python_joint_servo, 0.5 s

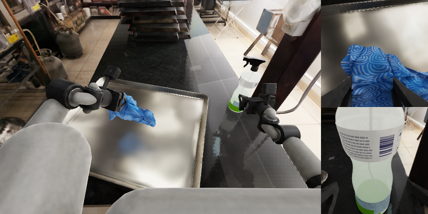R joints 9 38 4 -104 33 5 -2, 609 -344 131, 98 3 -18, 3 -100 0, 89. L joints 6 50 11 -138 52 65 -3, 519 220 190, 65 -31 -69, -43 -90 1, 48. Torso joints 670. Base. Camera 65 60 609, 70 0 -71, 1 -100 0
right.servo_j([0.160, 0.658, 0.075, -1.816, 0.583, 0.095, -0.027])
right.gripper.move(0.089)
left.servo_j([0.101, 0.876, 0.192, -2.413, 0.903, 1.126, -0.052])
left.gripper.move(0.048)
torso.move(0.670)
base.move(0.000, 0.000, 0.000)

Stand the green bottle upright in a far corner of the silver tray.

right.servo_j([0.009, 0.563, 0.024, -1.628, 0.524, 0.085, -0.066])
right.gripper.move(0.087)
left.gripper.move(0.010)
